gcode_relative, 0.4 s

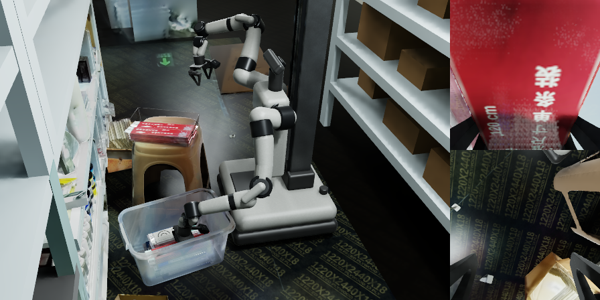R 272 -448 538, -13 12 -98, 66 75 1, 89. L 481 268 107, 17 3 -98, -24 97 -1, 57. Base. Camera 545 1633 1542, -15 -81 -56, -98 18 0

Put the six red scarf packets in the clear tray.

T1 G91 G1 X0.0 Y0.0 Z0.0 A0.0 B0.0 C0.0 S89.1
T2 G91 G1 X-0.3 Y0.0 Z0.0 A0.1 B0.0 C0.0 S47.5
